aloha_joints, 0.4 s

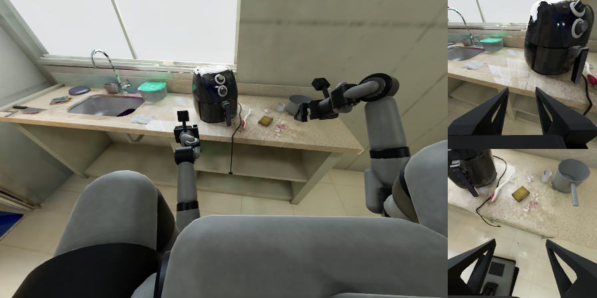R joints -16 33 15 -124 66 90 20, 566 -275 226, 65 12 -75, 19 -98 0, 90. L joints 16 -4 3 -127 -9 34 -1, 613 237 128, 97 16 -20, 16 -99 0, 49. Torso joints 704. Base. Camera 62 62 541, 70 0 -71, 1 -100 1
[0.280, -0.075, 0.051, -2.213, -0.149, 0.591, -0.014, 0.55, -0.286, 0.584, 0.264, -2.157, 1.144, 1.565, 0.344, 1.00, 0.704, 0.000, 0.000, 0.000]

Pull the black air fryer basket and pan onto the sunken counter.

[0.280, -0.075, 0.051, -2.213, -0.149, 0.591, -0.014, 0.55, -0.286, 0.584, 0.264, -2.157, 1.144, 1.565, 0.344, 0.99, 0.704, 0.007, -0.017, 0.009]
